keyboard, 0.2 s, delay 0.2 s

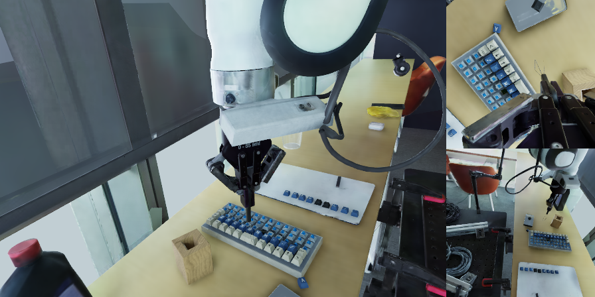R 17 269 384, -2 100 -1, -93 -2 -35, 8. Camera 450, -4 41 91, 100 9 0

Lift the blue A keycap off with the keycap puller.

> a24 r4 w5 q3 x7
